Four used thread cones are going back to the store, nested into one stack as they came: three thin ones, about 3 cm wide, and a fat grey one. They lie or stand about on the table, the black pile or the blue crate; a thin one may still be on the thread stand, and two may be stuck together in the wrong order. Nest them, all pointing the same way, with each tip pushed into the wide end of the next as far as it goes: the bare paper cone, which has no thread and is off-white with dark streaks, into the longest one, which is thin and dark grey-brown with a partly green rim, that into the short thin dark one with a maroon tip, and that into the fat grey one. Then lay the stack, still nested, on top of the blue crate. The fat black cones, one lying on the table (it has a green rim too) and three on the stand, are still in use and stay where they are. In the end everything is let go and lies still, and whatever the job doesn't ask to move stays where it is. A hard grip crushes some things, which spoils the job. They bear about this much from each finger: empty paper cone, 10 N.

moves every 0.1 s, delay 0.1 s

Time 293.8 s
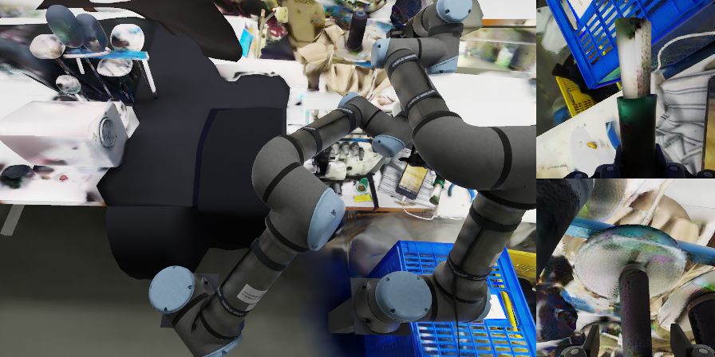C562 R608690485495579562400501491057 L638734375553579471432561542027

R498509506500500500460
R499505503500500500463
R499503501500500500473
R499503501500500500473
R499503500500500500473
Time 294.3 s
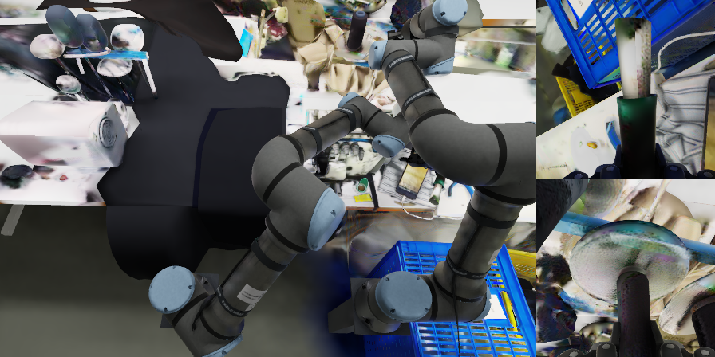C562 R608692487495578562400501491027 L638734375553579471432561542027

R499503500
R499503500
R499503500
R499503500
R499503500
R499503500
R499503500
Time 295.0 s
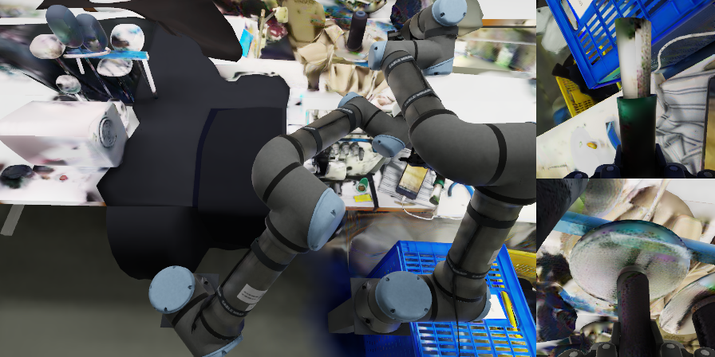C562 R608692487495578562400501491027 L638734375553579471432561542027

R499503500
R499499500
R499495500
R499483500
R499472499
R499457499
R499445497
R499437488
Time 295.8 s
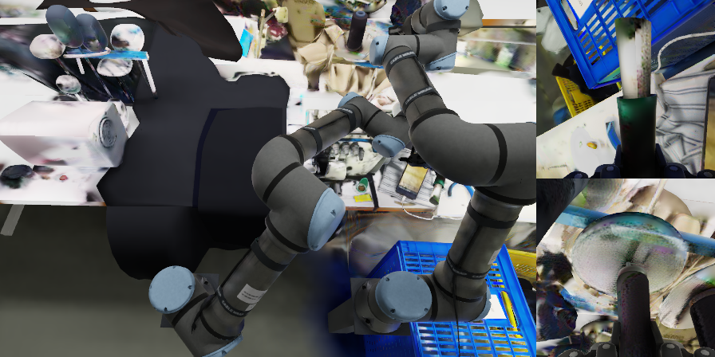C562 R607688487495579562400501491027 L638734375553579471432561542027

R500434479
R504437460499500500490
R508440444
R517450427495501501490
R525460415491502503490
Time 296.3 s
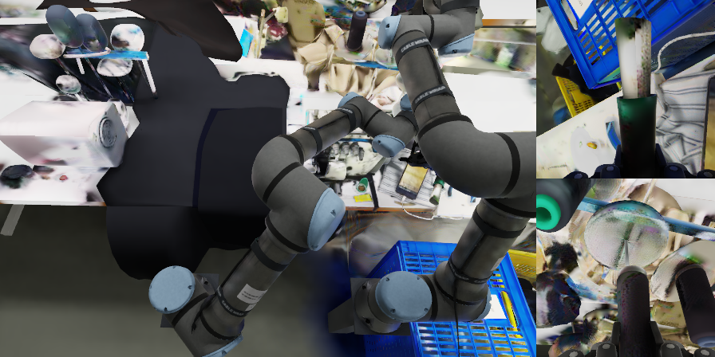C562 R608668477495579561400501491027 L638734375553579471432561542027

R536472409483503505490
R543481407476504506490
R551494409469505508490
R557502411465505509490
R561515417462506510490
